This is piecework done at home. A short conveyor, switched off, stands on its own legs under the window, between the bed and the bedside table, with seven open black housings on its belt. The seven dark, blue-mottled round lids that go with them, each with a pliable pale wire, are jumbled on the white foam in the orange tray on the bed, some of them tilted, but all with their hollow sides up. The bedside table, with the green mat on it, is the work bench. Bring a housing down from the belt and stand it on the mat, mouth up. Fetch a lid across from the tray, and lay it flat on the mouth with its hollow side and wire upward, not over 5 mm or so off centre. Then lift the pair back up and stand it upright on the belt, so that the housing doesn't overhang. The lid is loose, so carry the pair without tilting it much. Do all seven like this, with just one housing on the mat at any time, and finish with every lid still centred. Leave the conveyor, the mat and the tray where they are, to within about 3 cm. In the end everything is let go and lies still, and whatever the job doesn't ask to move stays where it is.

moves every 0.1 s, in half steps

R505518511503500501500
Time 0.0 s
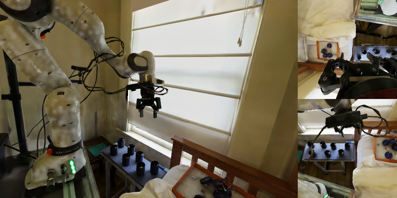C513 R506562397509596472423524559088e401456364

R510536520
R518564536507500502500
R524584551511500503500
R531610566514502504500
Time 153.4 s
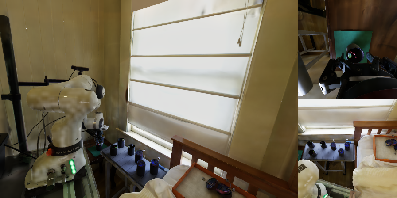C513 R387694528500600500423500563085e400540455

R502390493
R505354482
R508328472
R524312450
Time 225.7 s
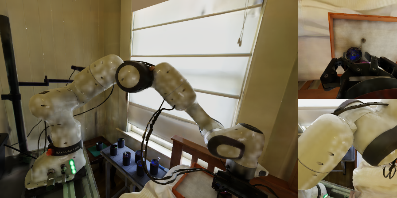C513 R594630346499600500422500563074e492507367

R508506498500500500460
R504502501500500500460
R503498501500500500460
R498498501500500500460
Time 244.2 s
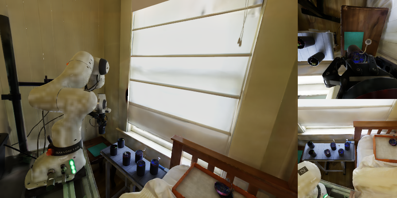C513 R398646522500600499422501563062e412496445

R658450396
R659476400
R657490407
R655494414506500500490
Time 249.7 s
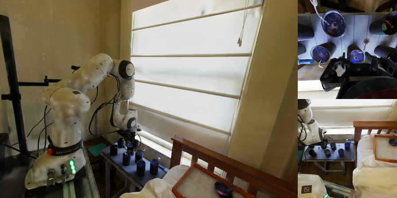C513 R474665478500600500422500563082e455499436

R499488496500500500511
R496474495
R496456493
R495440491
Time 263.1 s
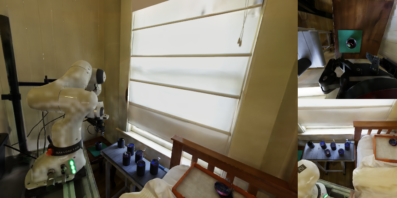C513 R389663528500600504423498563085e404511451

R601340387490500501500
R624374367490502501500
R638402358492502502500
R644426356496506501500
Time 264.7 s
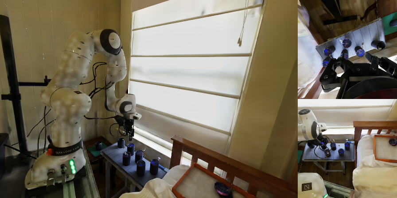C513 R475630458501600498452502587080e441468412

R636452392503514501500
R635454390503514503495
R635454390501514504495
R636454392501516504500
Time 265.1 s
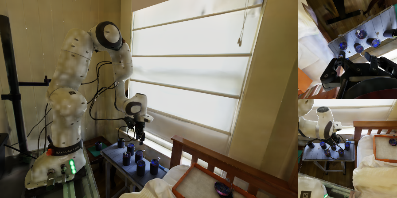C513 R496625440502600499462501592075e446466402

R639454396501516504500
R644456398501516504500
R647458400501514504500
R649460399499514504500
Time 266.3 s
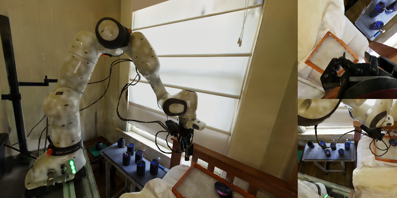C513 R560607388505600493495507600075e463471388

R658484402499510503500
R650492409
R643500415499500503500
R627514429
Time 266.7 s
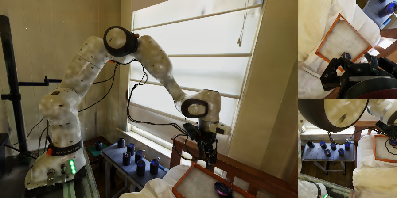C513 R580604372506599491501509600075e473479386

R617526438501494504500
R594540454504492505500
R580550467506492505500
R559554481506492505500
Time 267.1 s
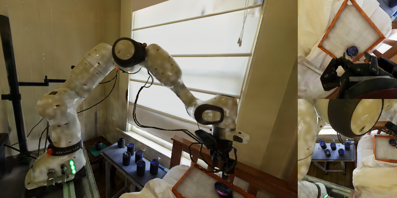C513 R591608363506599489501511599075e482489384

R542550495508494504500
R528536504508494504500
R522520510508494504500
R518508509509494503500
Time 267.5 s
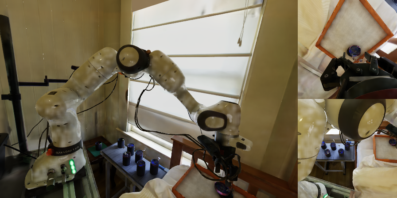C513 R594613362505599488501512599075e485494384

R516502510509494503500
R513502508509494503500
R511502507509494503500
R510504505507494502500
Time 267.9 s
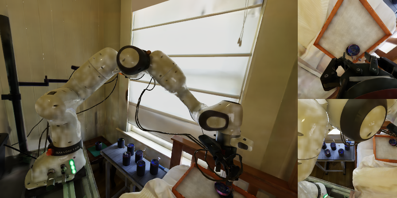C513 R595613363505599491500509600075e486495383

R507504502
R505504503
R501502504
hold
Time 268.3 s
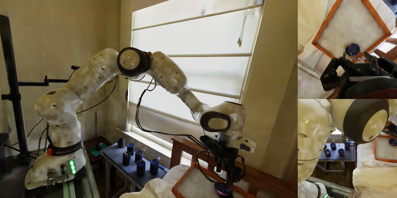C513 R596614363505600492498508600075e486496382

hold
hold
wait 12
R499520498503502510500
R501542496506502519500
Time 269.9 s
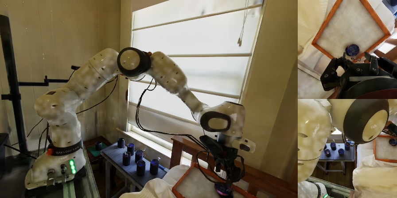C513 R595614363502600493498507600075e487497381

R506558494506502519500
R518570492507500515500
R521568493507500508500
R520560498506500505500
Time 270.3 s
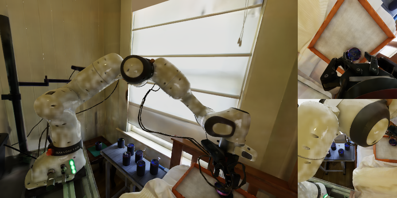C513 R593621362494600494499506600075e490503381

R519544500
R518530503
R518520503
R516514503
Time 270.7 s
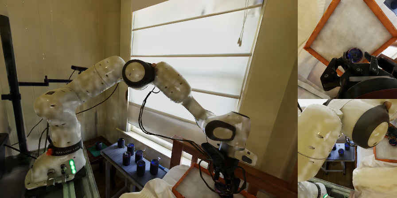C513 R594625362494600494498506600075e491506380

R513512502
R513512502
R511512501
R511514501
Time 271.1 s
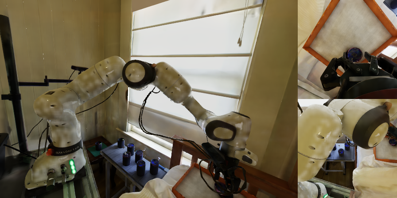C513 R595625363494600495499505600075e492507380

R510512499504500499460
R508510500502498499460
R504506501502498499460
R503502503500498500460
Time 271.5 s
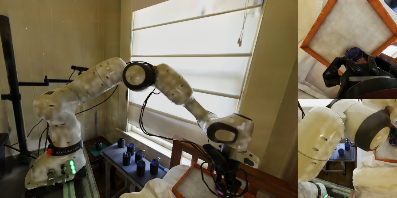C513 R596626362494600496498504600060e492509379

R503500503500500500460
R501502502500500500460
R500502500500500500460
R498502501
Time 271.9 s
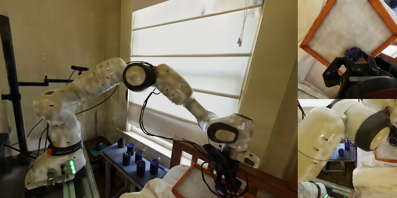C513 R596626362494600496498504600060e492509379

hold
R497484499
R497466499
R490434501
R482402502
R443392526
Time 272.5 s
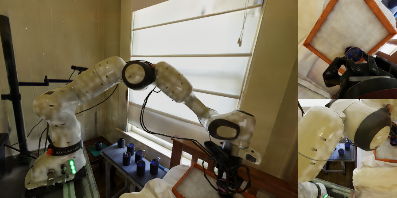C513 R597620363495600497498503600060e491506379

R406394548
R359430580498494501490
R328464600497492499490
R310490608497492497490
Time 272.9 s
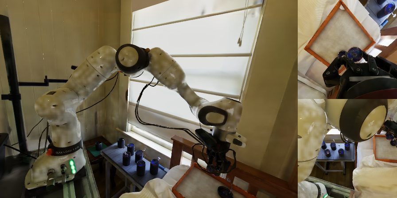C513 R586612375495600499494501600060e483491383

R299502609499492496490
R296504606498492494490
R300500603500492494490
R303498601500492492490
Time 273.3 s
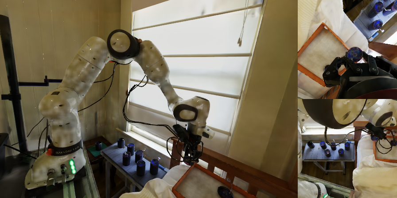C513 R562616394496600500489500599060e471478389

R305496601500492492490
R309498600500490492490
R311500599500490492490
R315502598500490494490
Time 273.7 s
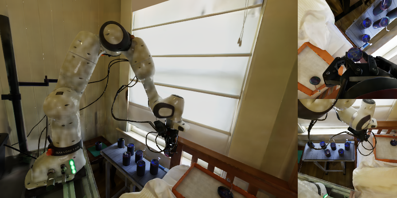C513 R538619412497600500483499598060e461470393

R319504599500492494490
R323504597500492494490
R325506597500492494490
R327508596500490494490
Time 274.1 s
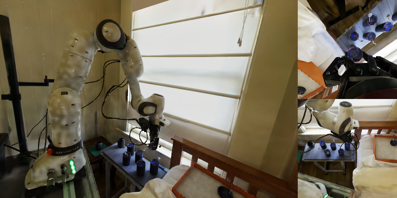C513 R514622430498600500477500597060e453467397

R331510595500490494490
R333512594501490496490
R334514594501492496490
R338514593501492496490
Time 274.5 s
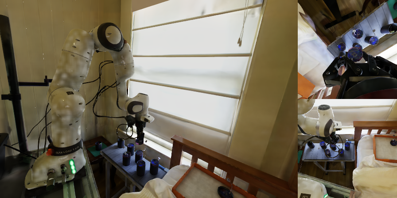C513 R491626447498600499471500596060e446466404

R341518594501492496490
R341524594501490496490
R343528593501490496490
R345532595501494496490
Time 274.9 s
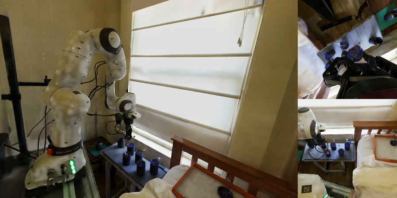C513 R467629464498600499465500594060e439468413

R350532597
R354534602
R357534606
R360536607
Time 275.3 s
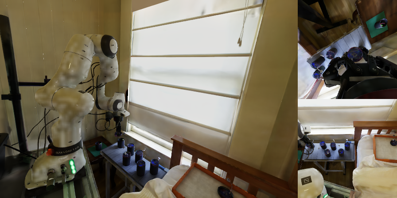C513 R444633481499600500464500593060e430472423

R359538605
R359538605
R358540603
R359538605
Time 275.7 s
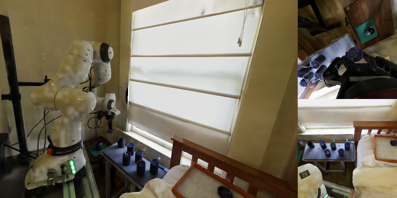C513 R422638498499600501463499593060e420480433

R359538605
R361550606
R365562605
R379592595
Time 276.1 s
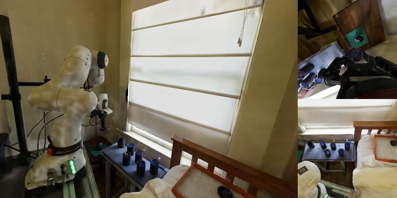C513 R400644514499600501463499593060e410490442

R393618586
R420638567
R443648551
R467638535
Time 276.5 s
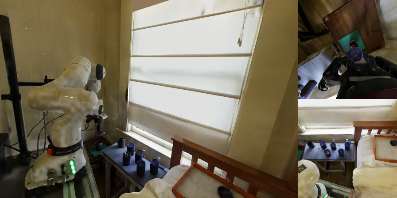C513 R387663523499600499463500593060e403509450

R483622526
R491596519
R493574517
R494554514
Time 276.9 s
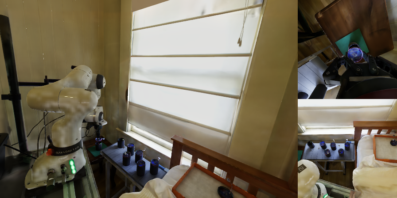C513 R386679525499600498464501593060e401524454

R495542512
R497532509
R496526508
R497520505
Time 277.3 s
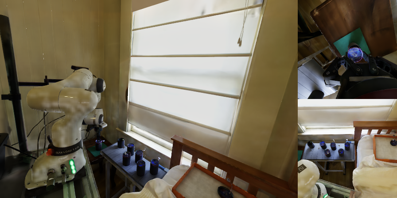C513 R386685525499600498464501593060e401530455

R497516505
R497512505
R499510504
R499504503
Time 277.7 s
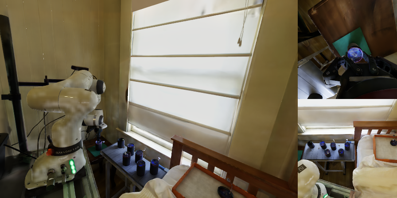C513 R386687526499600498464501593060e401532455

hold
hold
R499496503
R498496501
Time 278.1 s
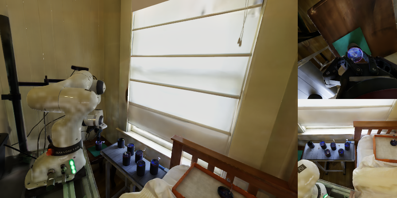C513 R386687526499600498464501593060e401533455

R498496501
hold
hold
R504496499
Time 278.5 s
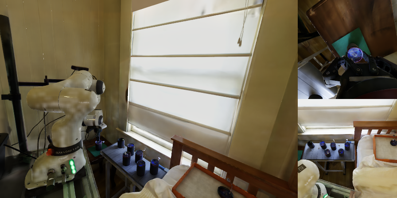C513 R385687526500600499465501594060e400533455

R506498498
R505498496
R505498494
R503498495
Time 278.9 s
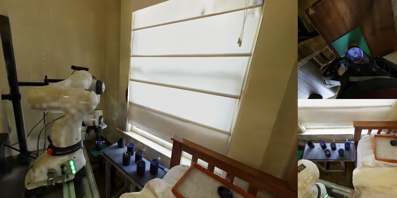C513 R386687526500600500465500594060e400533455

R501498496
R501498496
R499496496
R499496498
R499496498
R499496498
R499496498
R499496498
hold
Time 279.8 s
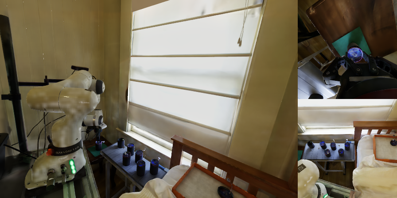C513 R386687526500600500465500594060e400533455

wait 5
R497500499
R496500499
R496500499
R496502499
R496502499
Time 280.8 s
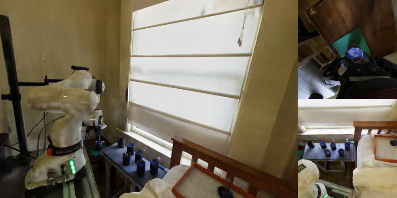C513 R385687526500600500465501594060e400532455

hold
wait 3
R500502500500498500526
R500502500500498500526
R500502500500498500526
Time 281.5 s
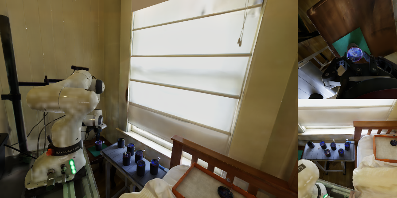C513 R385687526500600500465501594067e399532455

R500502500500498500518
R500502500500498500510
hold
hold
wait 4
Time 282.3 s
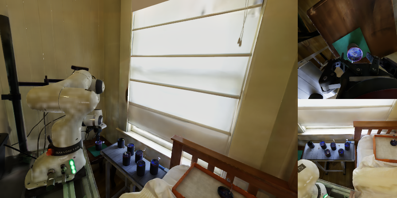C513 R385687526500600500464501593085e399532455

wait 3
R501516502
R501530502
R499542503
R499548509
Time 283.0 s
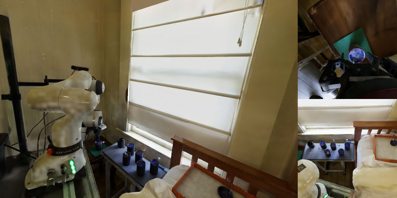C513 R385690524501600498464502593085e399534455

R498544513
R497538518
R498526520
R498516521
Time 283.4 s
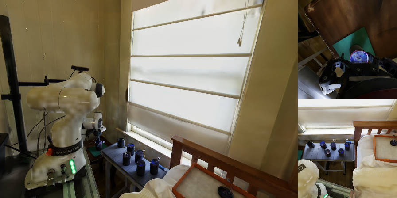C513 R385694523501600498464502593085e399538455

R498508520
R498506520
R499506517
R498506515
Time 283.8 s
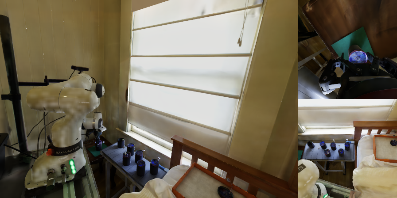C513 R385694525501600499464501593085e399539455

R500506513503502501460
R500506508501502502460
R502504506501502502460
R501502502501502502460
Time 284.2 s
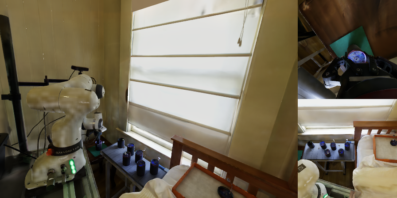C513 R385695526500600500464500593063e399541455

R500500500500502500460
R500500500500500500460
R500500500500500500460
R500500500500500500460
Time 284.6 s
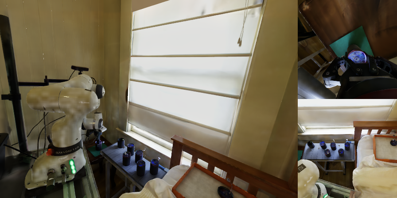C513 R385695526500600500464500593062e400540455

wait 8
R500484500
R500470500
R500446500
R499422498
R501392491
R505370482
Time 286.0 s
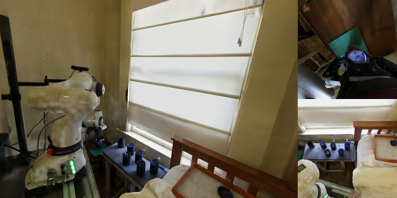C513 R384688529500600502464498593062e400535455

R518350463
R529336445494500500490
R560342410494500500490
R589350382493500498490
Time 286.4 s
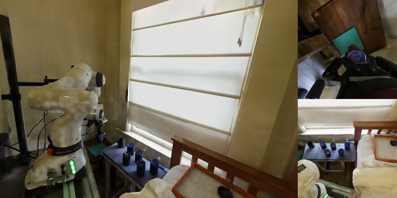C513 R388670528500600502465498594062e402518453

R614386355494500500490
R630416340
R636444332
R634460332
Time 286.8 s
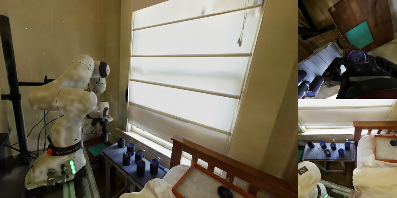C513 R408661511500600501466499594062e412502449

R626466339
R616466348
R602466365
R590466380
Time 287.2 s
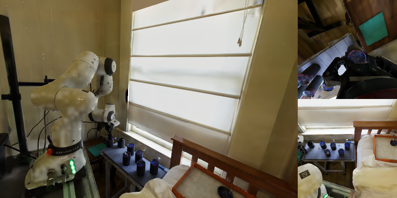C513 R426661492499600500466500594062e423496446

R573470398
R560476412
R546484427
R539490437
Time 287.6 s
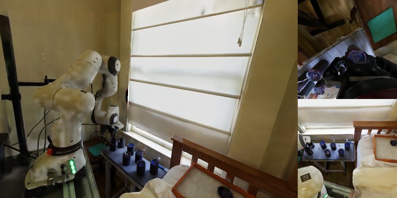C513 R436662482499600500466500594062e431495444

R528496449
R522502457
R516506466
R512510471
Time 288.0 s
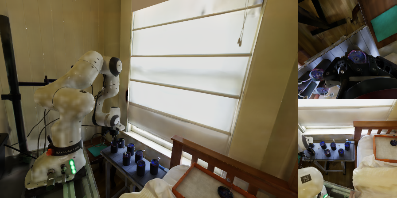C513 R439663478499600500466500594062e433496443

R509508474
R508508479
R507504483
R508504485
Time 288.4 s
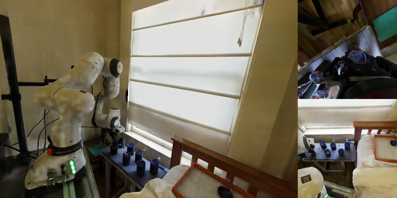C513 R439666477499600500465500594062e434497444

R509500489
R509498489
R510496491
R510496491
R510496491
R510496491
R510496491
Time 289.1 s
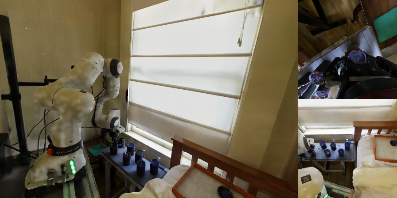C513 R439666477499600500465500594062e434498445

R510496491
R510496491
R505496490
R497496490
